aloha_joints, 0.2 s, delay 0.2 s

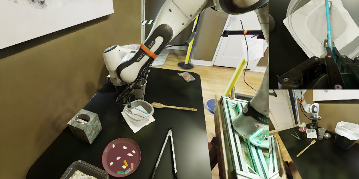R joints 2 38 6 -102 -8 129 -8, 604 72 117, -18 -6 -98, -34 94 0, 7. Camera 344 561 650, 33 -73 -60, -92 -39 -4
[0.036, 0.662, 0.102, -1.783, -0.142, 2.258, -0.138, 0.08]

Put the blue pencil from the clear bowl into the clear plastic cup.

[0.007, 0.295, 0.085, -2.041, -0.099, 2.393, -0.009, 0.00]
